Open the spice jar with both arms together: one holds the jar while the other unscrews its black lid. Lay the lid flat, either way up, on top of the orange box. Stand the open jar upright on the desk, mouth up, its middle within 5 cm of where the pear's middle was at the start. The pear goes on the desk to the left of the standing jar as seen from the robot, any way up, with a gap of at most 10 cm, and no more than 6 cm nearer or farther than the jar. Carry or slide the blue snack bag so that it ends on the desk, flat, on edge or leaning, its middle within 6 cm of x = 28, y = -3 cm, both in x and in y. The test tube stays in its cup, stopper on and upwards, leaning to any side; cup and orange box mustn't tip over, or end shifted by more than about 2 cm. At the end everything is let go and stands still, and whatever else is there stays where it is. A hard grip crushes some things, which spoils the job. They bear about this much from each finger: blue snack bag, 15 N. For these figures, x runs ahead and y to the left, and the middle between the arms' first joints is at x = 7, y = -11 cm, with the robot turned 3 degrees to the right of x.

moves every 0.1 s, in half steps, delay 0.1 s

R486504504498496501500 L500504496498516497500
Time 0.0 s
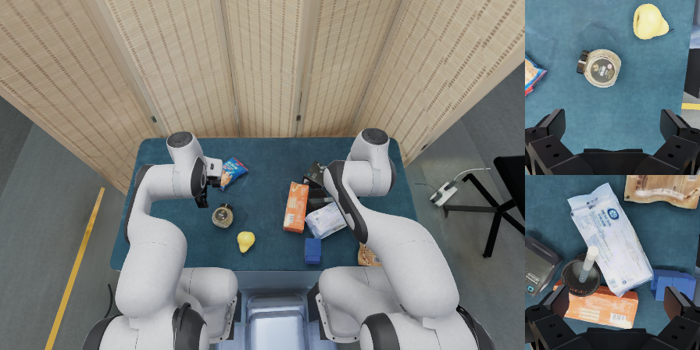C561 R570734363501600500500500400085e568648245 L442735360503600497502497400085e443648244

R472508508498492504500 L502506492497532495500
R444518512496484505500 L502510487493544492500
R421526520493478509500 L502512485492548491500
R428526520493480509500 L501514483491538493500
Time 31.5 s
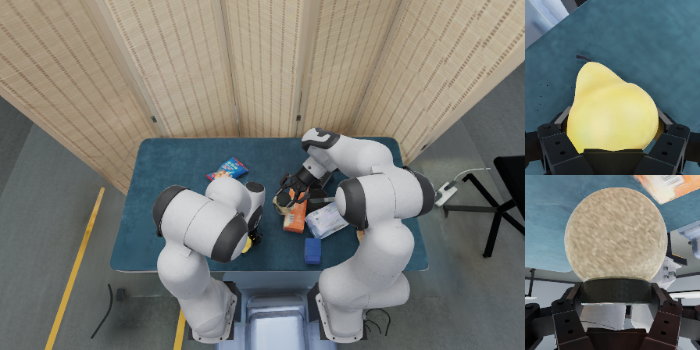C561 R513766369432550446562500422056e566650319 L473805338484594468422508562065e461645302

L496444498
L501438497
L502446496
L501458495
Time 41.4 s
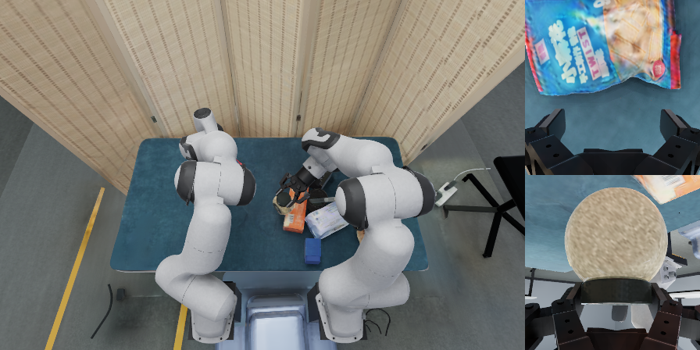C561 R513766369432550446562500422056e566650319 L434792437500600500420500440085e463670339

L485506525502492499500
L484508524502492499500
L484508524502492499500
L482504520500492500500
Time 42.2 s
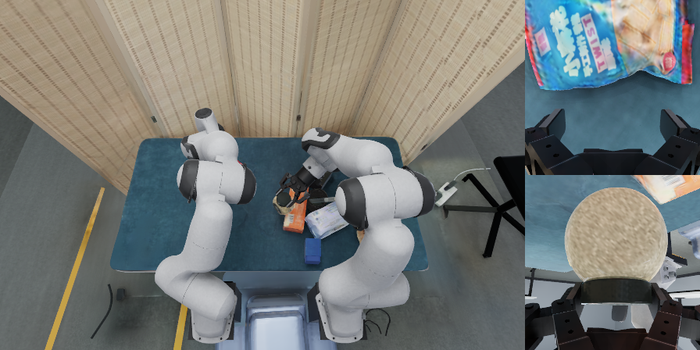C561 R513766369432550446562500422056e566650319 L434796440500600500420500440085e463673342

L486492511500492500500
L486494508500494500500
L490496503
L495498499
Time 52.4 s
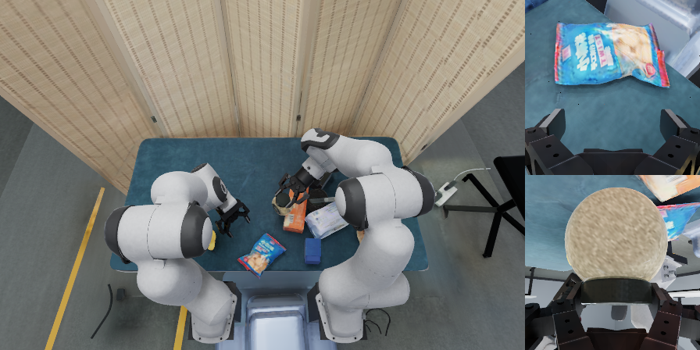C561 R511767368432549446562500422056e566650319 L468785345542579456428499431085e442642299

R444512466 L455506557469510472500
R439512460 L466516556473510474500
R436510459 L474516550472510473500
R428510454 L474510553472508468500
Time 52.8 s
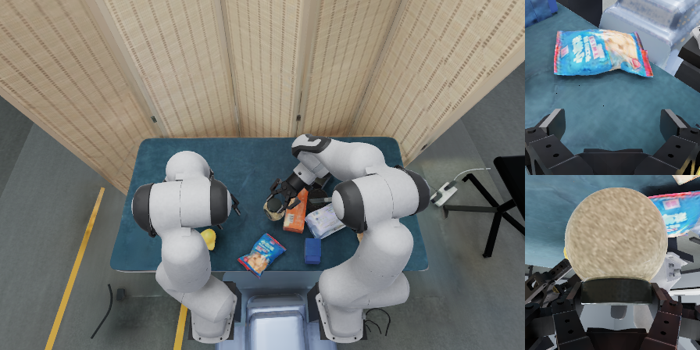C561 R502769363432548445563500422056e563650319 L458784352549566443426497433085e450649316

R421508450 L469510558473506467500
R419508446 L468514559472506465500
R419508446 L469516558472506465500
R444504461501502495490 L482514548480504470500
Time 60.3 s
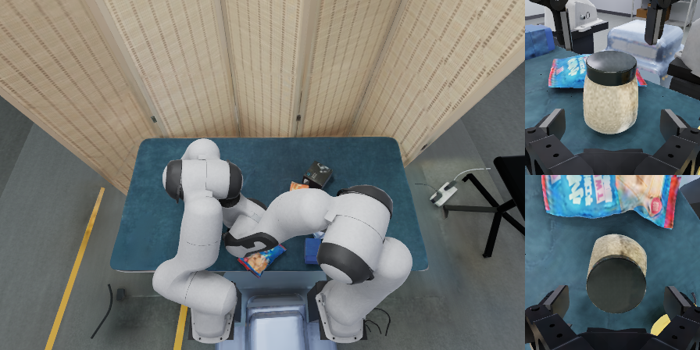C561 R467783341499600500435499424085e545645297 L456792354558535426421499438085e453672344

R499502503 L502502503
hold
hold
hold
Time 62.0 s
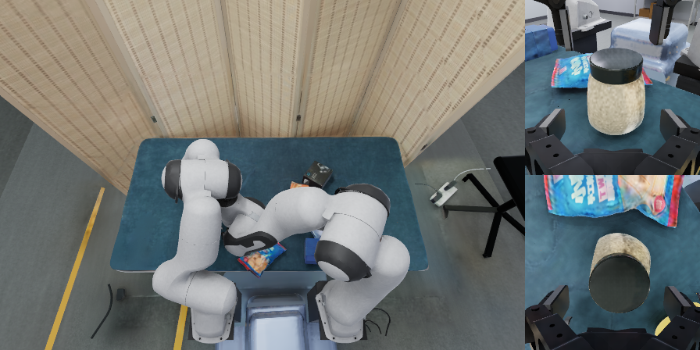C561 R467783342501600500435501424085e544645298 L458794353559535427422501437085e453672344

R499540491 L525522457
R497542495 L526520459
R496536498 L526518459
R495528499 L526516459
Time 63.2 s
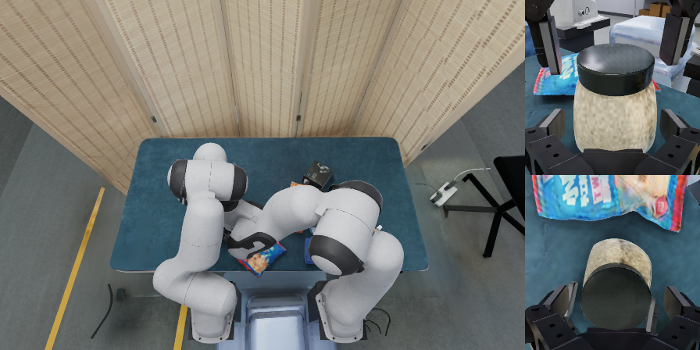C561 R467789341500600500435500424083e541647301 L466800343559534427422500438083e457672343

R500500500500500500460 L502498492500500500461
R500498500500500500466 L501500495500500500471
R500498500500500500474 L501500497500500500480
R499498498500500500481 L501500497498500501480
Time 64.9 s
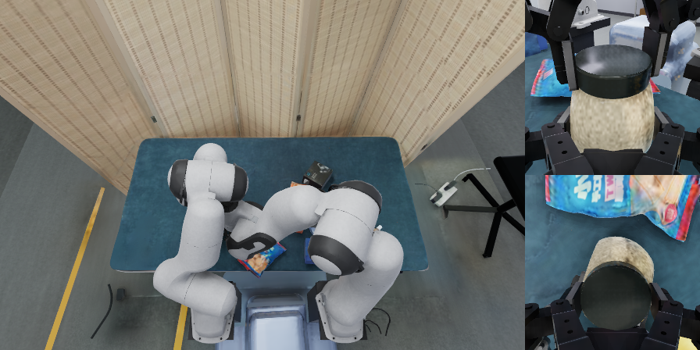C561 R467789341500600501450501413057e541647301 L466800342559534427422500437063e457671342

R501500502498416501490
R500500504498416501490
R500500504500416500490
R500500504500418500490 L500500504
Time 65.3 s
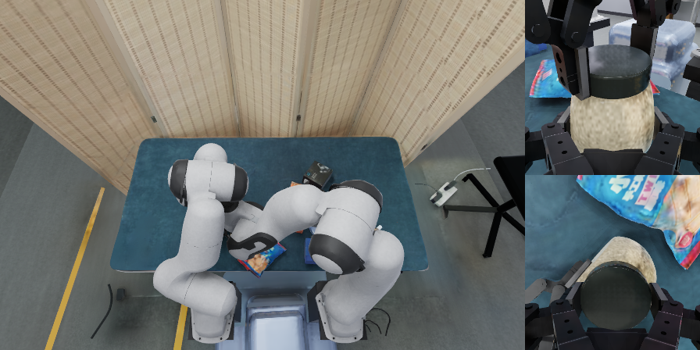C561 R467789340500600500488500401057e542647302 L466800341559534427422500437063e457671342

R499500505498418501490 L500500504
R499500505498418501490 L499500505
R499500505498416501490 L499500505
R499500505498416501490 L499500505
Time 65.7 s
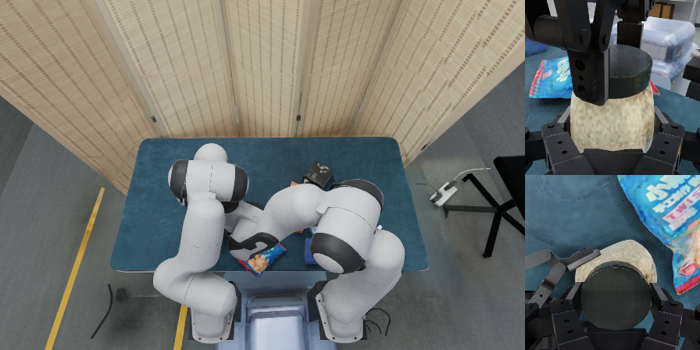C561 R467789340500600501528500404057e542647302 L466800341559534427422500437063e458671342

R499500505498416501490 L499500505
R499500505498418501490 L499500505
R499502505498418501490 L499500505
R499500505498424501490 L499500505
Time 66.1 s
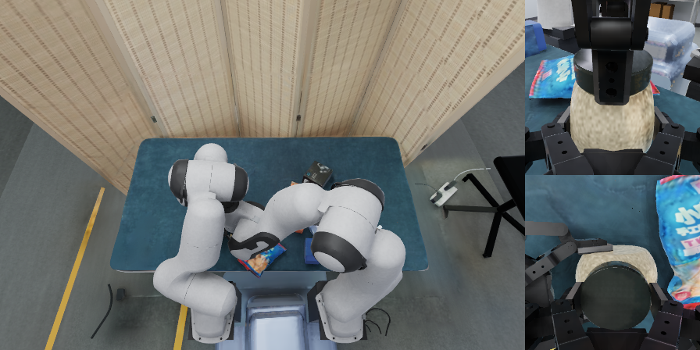C561 R467789340500600501563500423057e543647303 L466800341559534427422500437063e458671342

R499498505498430501490 L499500505
R497498507498434501490 L499500505
R497496507497436499490 L499500505
R499496505497436499490 L499500503
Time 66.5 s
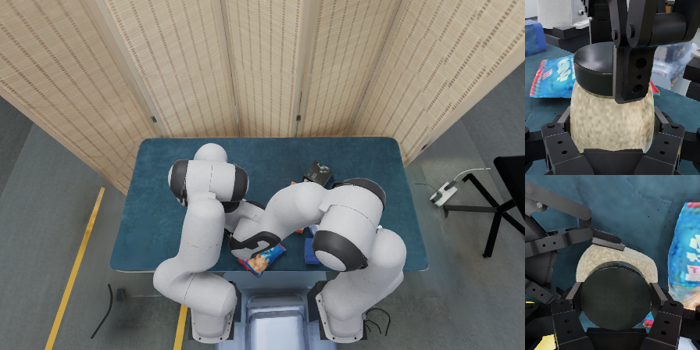C561 R467789340500600501585500448057e544647303 L466800342559534427422499437063e458671342

R498494504497436499490
R498496504497434499490
R499498503499436498490
R499498503499430498490
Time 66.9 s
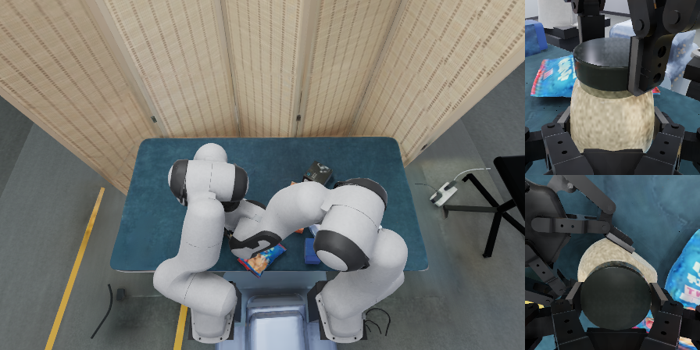C561 R467788341499600501597501475057e545647303 L466800342559534427422499437063e457672342

R499498503497424499490
R499500503496418498490
R498500501496416498490
R498500501496440498490
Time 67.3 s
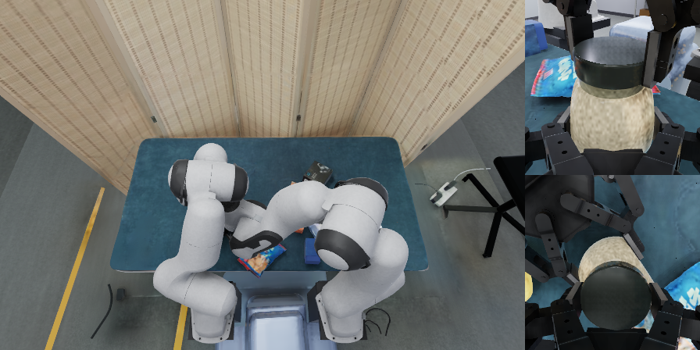C561 R467787341499600501599501512057e545647303 L466800342559534427422499437063e457672342

R498502501496462498490
R498492501497480499490
R498484501497488499490
R498480501497492499490
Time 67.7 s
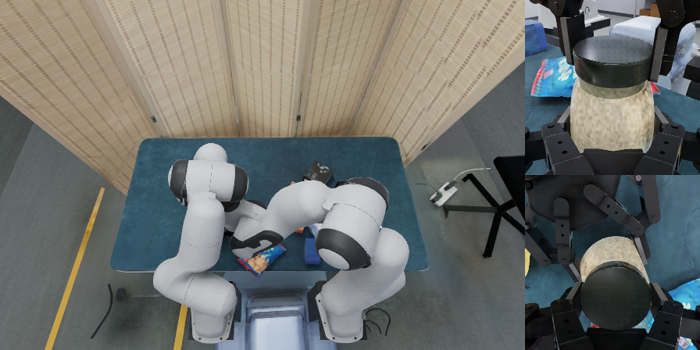C561 R467787341499600501596500529057e545646303 L466800342559534427422499437063e457672342

R498474501497494499490
R498470501497494499490
R498466501
R499464503
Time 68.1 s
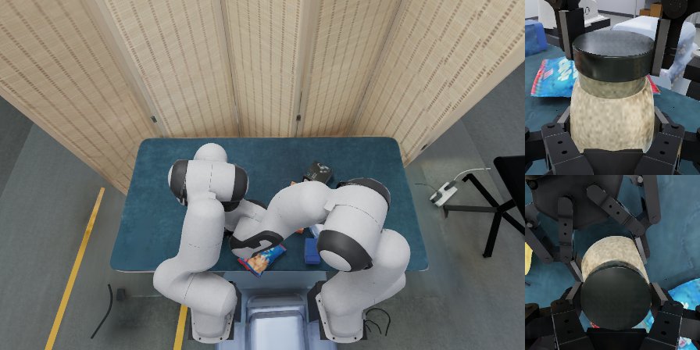C561 R467786341499600501595500531057e546646302 L466800342559534427422499437063e457672342

R501470502
R506478506
R509484507495498496490
R510488505495498496490
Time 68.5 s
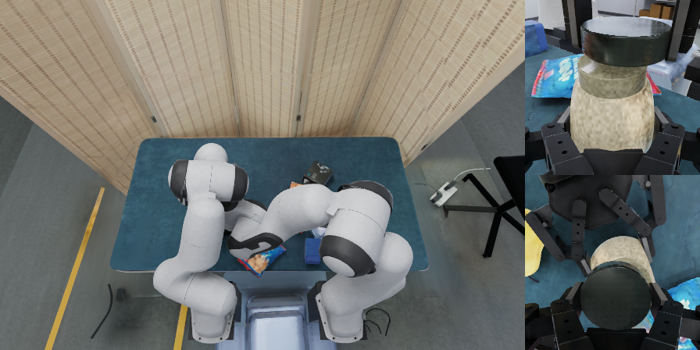C561 R466783340498600502595501531057e547645300 L467800342559534426422499437063e458672342

R510488505495498496490
R508488505496498498490
R506490506
R504492502
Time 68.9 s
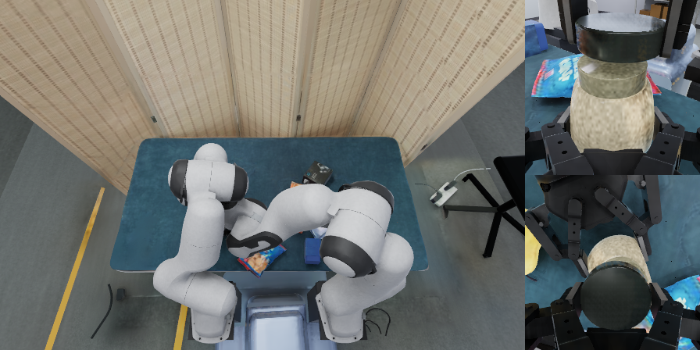C561 R467782341499600500595500531057e547645300 L466800342559534427422499437063e457672342

R503496501
hold
hold
hold
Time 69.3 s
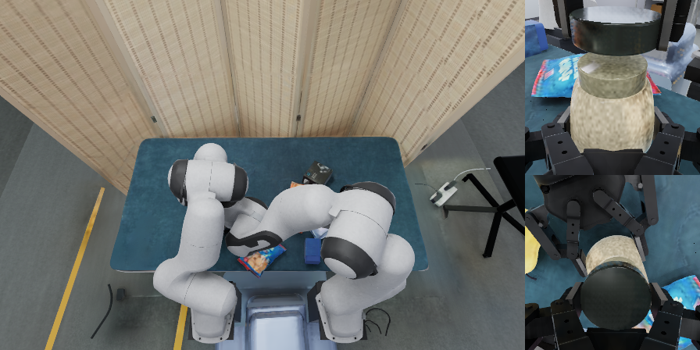C561 R467781341500600500595500532057e548645299 L466800342559534427422499437063e457672343

hold
R513502506
R523502512
R549502524500492500490 L498500501502500499522
R571502532500486500490 L498500501502500499522
R589502540502476499490 L498500501502500499522
R598500544503470498490 L500500500502500499514
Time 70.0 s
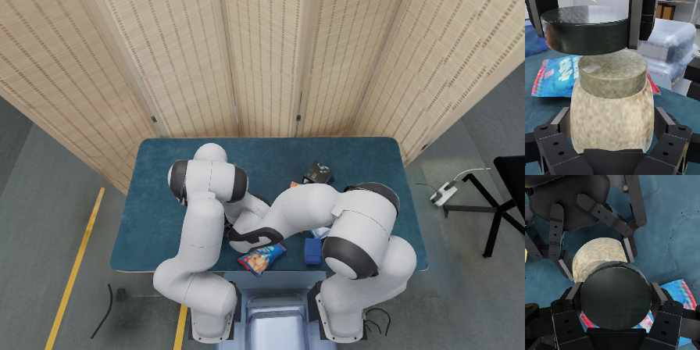C561 R472782344500600498593501536057e549644298 L466800342559534427422499437076e457672343

R590500537504470500490
R590500537505468501490
R590500537505464501490
R582500535505466501490
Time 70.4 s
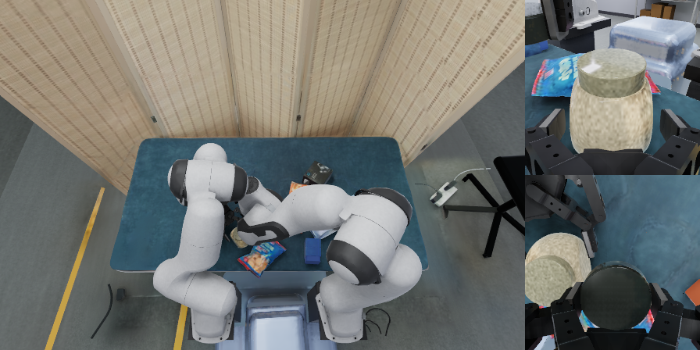C561 R485782350501600497586500551057e552643295 L466800342559534427422500437085e457672343

R584500538507466503490 L498498504
R585500540505464504490 L492496510
R579502539505466504490 L489494513
R583502541507466503490 L486490520
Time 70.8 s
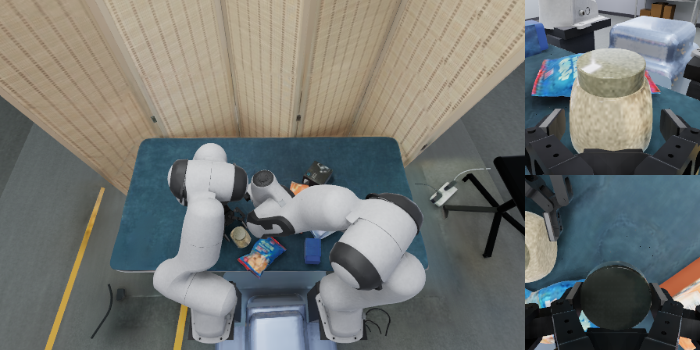C561 R497781356501600497576501565057e554642292 L466800342559534427422500437085e457672343

R586502542507464503490 L482488525
R578502537507466503490 L482486525
R581502538507466503490 L478484525
R582502539507464503490 L475484524
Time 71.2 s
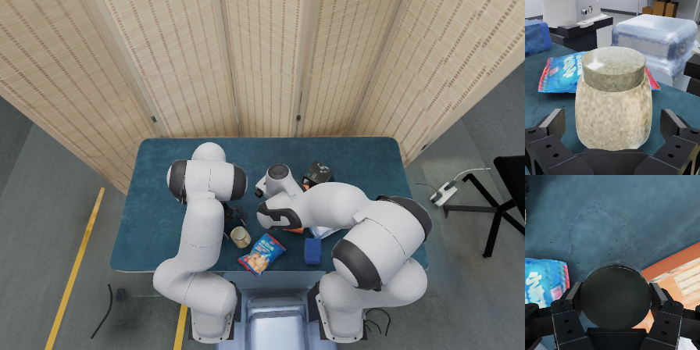C561 R509781362501600497563502578057e557641291 L464799345560535428423501436085e456672343

R578504537507468503490 L476486522
R578516537505468501490 L472484526
R578530537505468501490 L469482530497504502500
R562532530505474501490 L472486526495504503500
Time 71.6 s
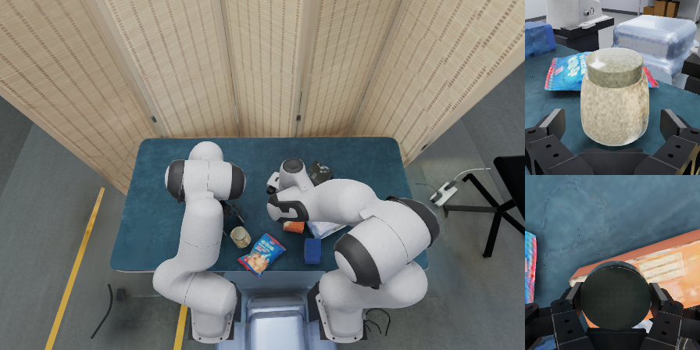C561 R521781368500600498549502587057e559641291 L462797348561535429423502436085e455672343

R547548523504482500490 L463480539495504503500
R529562517504488500490 L456474547495504503500
R516566511504492500490 L450458553493504504500
R507566508 L447446555493502504500
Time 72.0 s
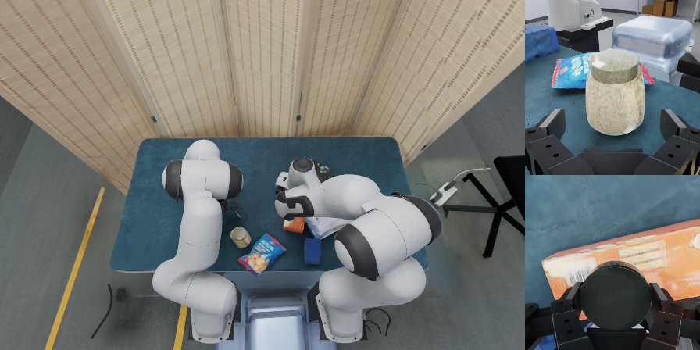C561 R528785371500600499542501591057e560642295 L458793354560535429423503437085e453672343

R504562507 L457440545491502505500
R501556506 L467438534491502505500
R501542506 L478444522494502506500e476480487
R500532507 L486450515494502506500e479478485
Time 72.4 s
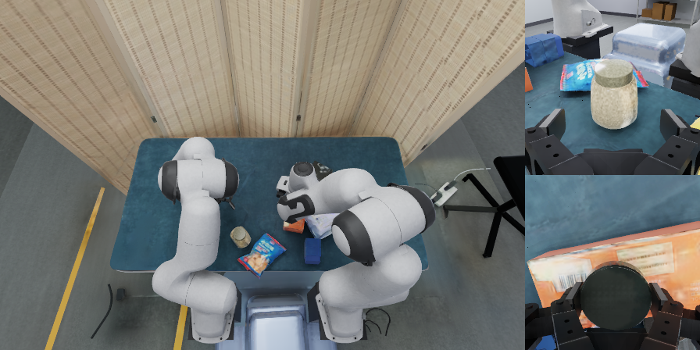C561 R529792371500600498539501592057e560643302 L452786360560534428423503437085e451671343

R498522508 L491462508494502506500
R498516508 L493472504494502506500
R498514508504504500528 L497482502494502506500
R498514508504504500528 L498488501494502506500
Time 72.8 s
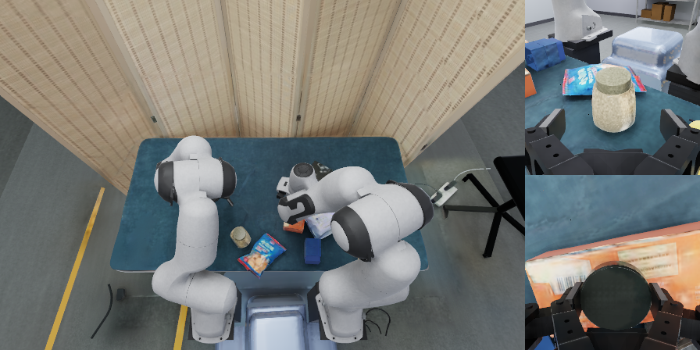C561 R529793371500600498539501592057e560644304 L451782361560535428423503437085e449669342

R499514505503504501528 L498488501494502506500
R498512504500502500520 L497488502496502505500
R498508501500500500512 L497488502
L497490502
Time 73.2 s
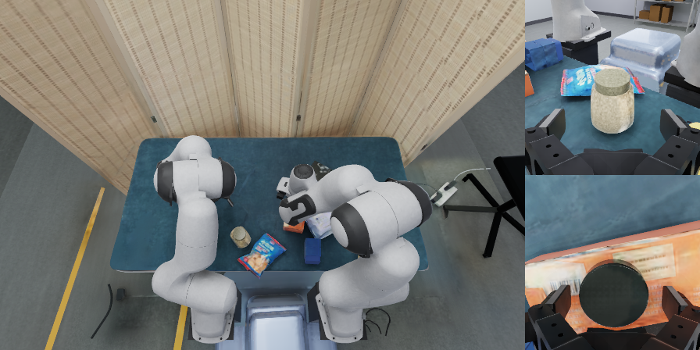C561 R529795371500600500540500592083e560644306 L451782361559534427422501437085e449669342

R497498502 L498494501
R497496502
R497496502
R498496501
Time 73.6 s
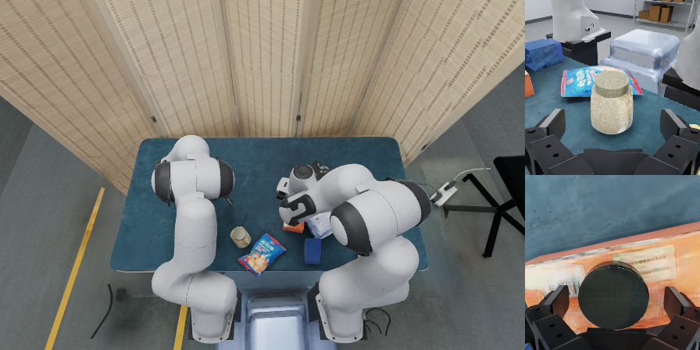C561 R529796372500600500540500592085e560645307 L451780362559535427422500437085e448668341

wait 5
R501488497
R501478497
R501462497
R501446495
R501426495
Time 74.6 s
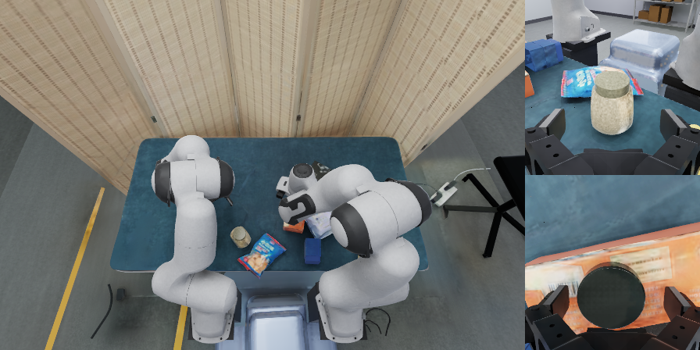C561 R529794373500600500541500591085e560644305 L451780362559535427422500437085e448668341

R500418493
R499422491
R500430488
R499442487
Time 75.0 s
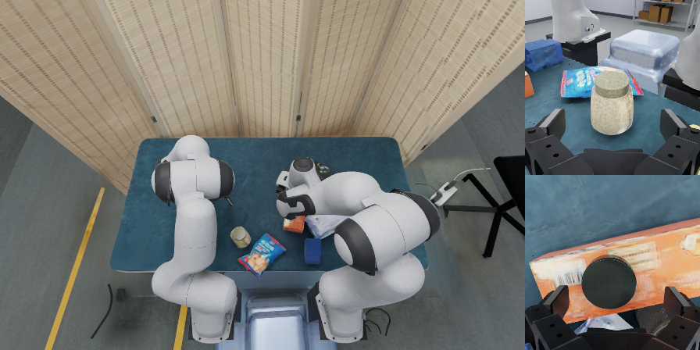C561 R529784373501600500542499591085e560642296 L451780361559534427422500437085e448668341

R499452487
R500460488
R500466488
R500476488
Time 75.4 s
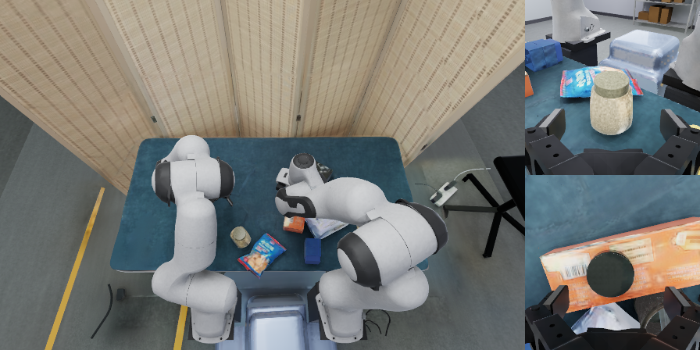C561 R529778373501600501541499591085e561641289 L451781361559534427422500437085e448668341

R498478489
R498478489
R499474491
R499474491
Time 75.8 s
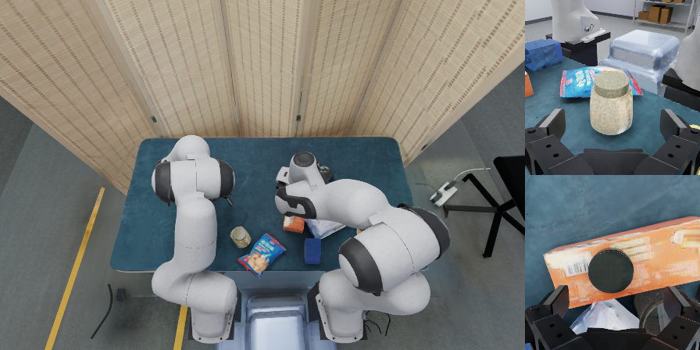C561 R529776373502600501541499591085e561640286 L451781361559534427422500437085e448668341

R499478491
R499484491
R499490491
R499492491
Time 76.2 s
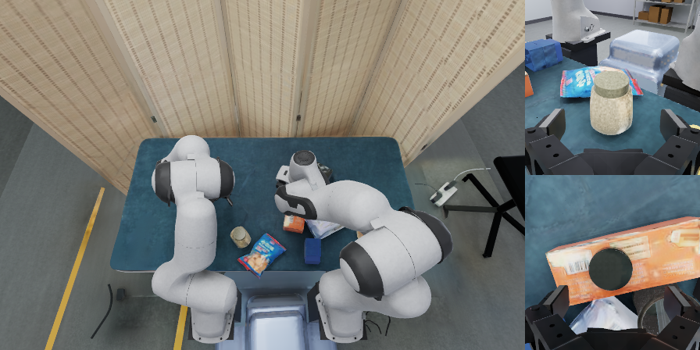C561 R529774373502600501541499591085e561640284 L451781361559534427422500437085e448668341

R500494493
R501496495
R501498497
hold
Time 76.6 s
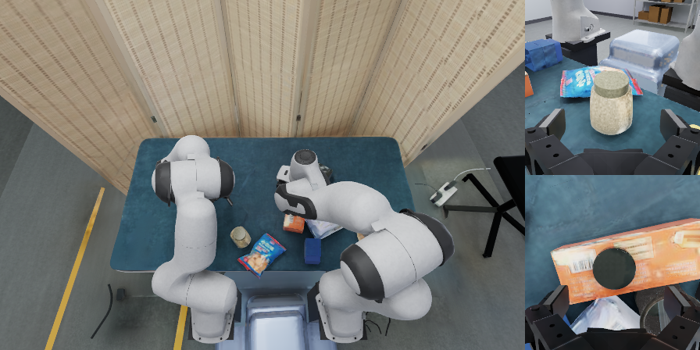C561 R528773372500600500540500592085e561640283 L451781361559534427422500437085e448668341

hold
hold
hold
hold
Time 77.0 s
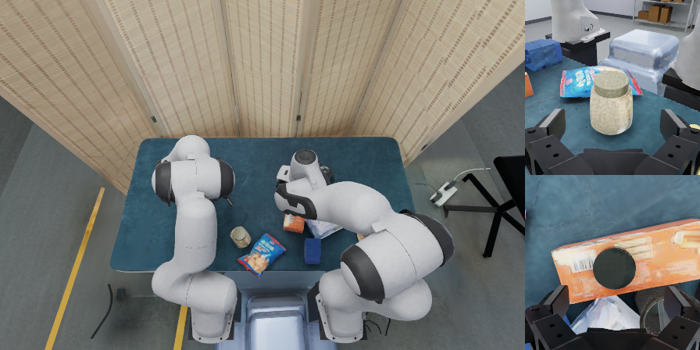C561 R528772372500600500540500592085e561640283 L451781361559534427422500438085e448668341

hold
hold
hold
hold
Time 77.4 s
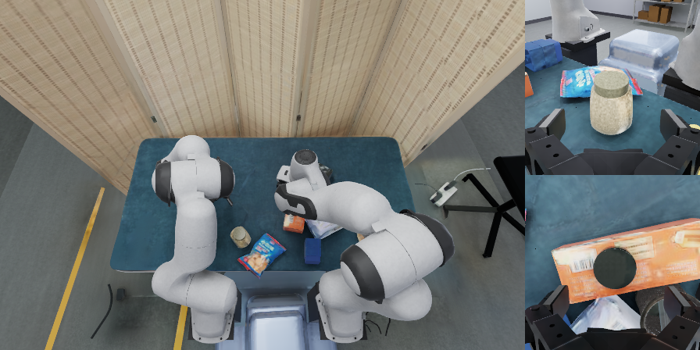C561 R529773372500600500540500592085e561640283 L451781361559534427422500438085e448668341

hold
hold
hold
hold
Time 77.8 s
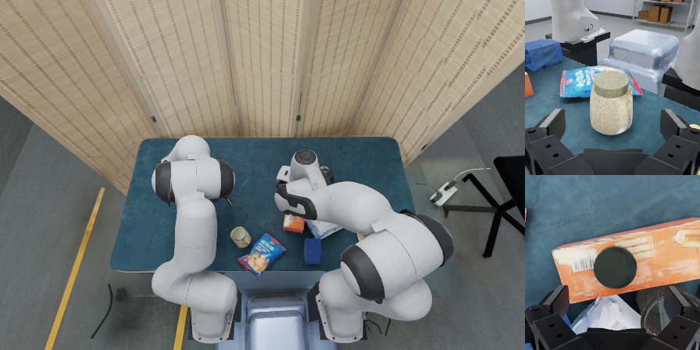C561 R529773372500600499540500592085e561640283 L451781361559534427422500438085e448668341

done
